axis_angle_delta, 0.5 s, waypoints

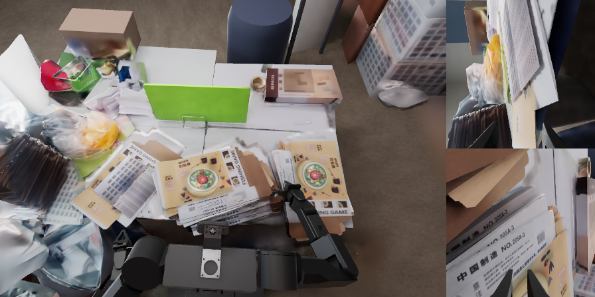R 464 -341 138, 82 18 -54, 56 -11 82, 10. L 185 463 52, 94 24 -24, -23 -6 -97, 32. Camera -101 -35 1410, 51 2 -86, 5 -100 1

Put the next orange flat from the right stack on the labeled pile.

right position: 4.2 -5.6 -1.9; rotation: 0.10 0.24 -0.97 15.9; gripper: 0.0
left position: 0.0 0.0 0.0; rotation: 0.73 -0.57 0.38 0.3; gripper: 3.4
